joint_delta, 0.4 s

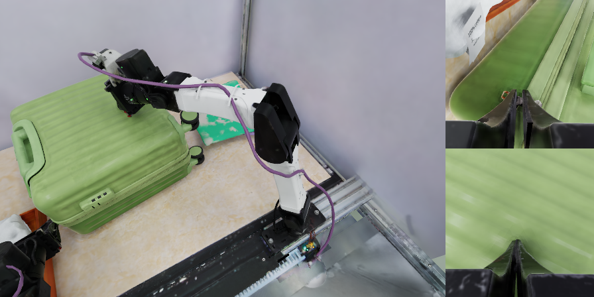R joints 34 111 103 -16 1 -1, 487 10 269, 77 49 -41, 54 -84 0, 0. L joints 6 60 10 25 0 -89, 315 303 105, 89 9 -44, 44 2 90, 6. Camera -114 3 753, 52 -29 -80, -49 -87 0

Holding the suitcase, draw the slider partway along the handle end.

R501508497486502499500 L499493502526500495501
